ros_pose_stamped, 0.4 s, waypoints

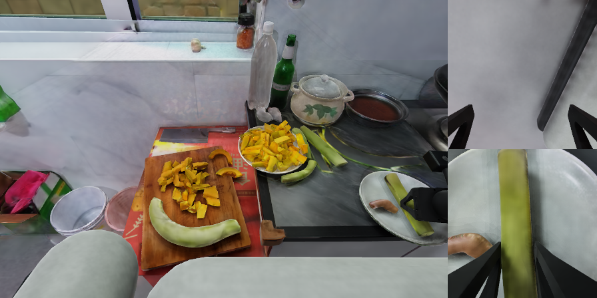R 335 -380 46, 52 -5 -86, -8 -100 1, 30. L 61 380 -385, 0 0 -100, 25 -97 0, 89. Base. Camera 64 61 508, 70 0 -71, 0 -100 0
right_pose: {position: {x: 0.3345, y: -0.3799, z: 0.0456}, orientation: {x: 0.962, y: -0.038, z: 0.269, w: 0.015}}
right_gripper: {position: 0.0296}
left_pose: {position: {x: 0.0613, y: 0.3799, z: -0.3852}, orientation: {x: -0.992, y: -0.129, z: 0.000, w: 0.001}}
left_gripper: {position: 0.0890}
base: {forward: 0.0000, left: 0.0000, turn_left: 0.000}

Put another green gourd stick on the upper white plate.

right_pose: {position: {x: 0.3367, y: -0.3779, z: 0.0462}, orientation: {x: 0.962, y: -0.037, z: 0.271, w: 0.013}}
right_gripper: {position: 0.0433}
left_pose: {position: {x: 0.0612, y: 0.3796, z: -0.3852}, orientation: {x: -0.992, y: -0.128, z: 0.000, w: 0.002}}
